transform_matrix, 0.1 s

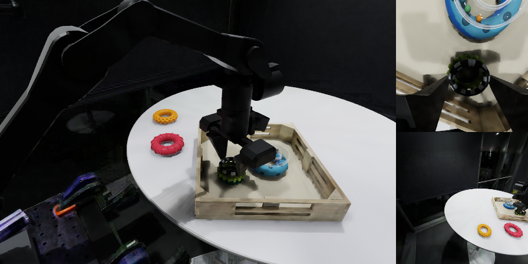R 452 -90 46, 0 -1 -100, -20 -98 1, 56. Camera 132 -323 367, 58 62 -52, 73 -68 -1
matrix: 0.981 -0.195 0.002 0.452 -0.195 -0.981 -0.015 -0.090 0.005 0.014 -1.000 0.046; gripper: 0.056

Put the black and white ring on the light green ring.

matrix: 0.980 -0.197 0.005 0.452 -0.196 -0.980 -0.010 -0.089 0.007 0.009 -1.000 0.039; gripper: 0.046
